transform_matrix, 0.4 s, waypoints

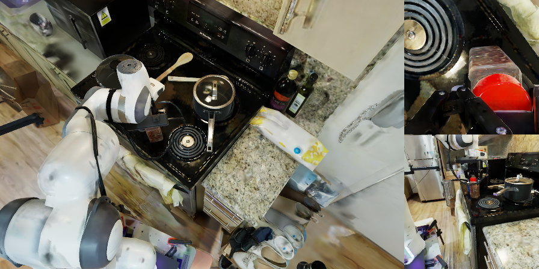R 462 132 98, 0 -3 -100, -54 84 -2, 59. Camera 76 -239 1007, 42 17 -89, 39 -92 1
matrix: -0.841 -0.541 0.003 0.462 -0.541 0.841 -0.027 0.132 0.012 -0.025 -1.000 0.098; gripper: 0.059

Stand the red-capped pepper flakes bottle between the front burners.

matrix: -0.846 -0.533 -0.004 0.463 -0.533 0.846 -0.004 0.139 0.006 -0.001 -1.000 0.091; gripper: 0.019
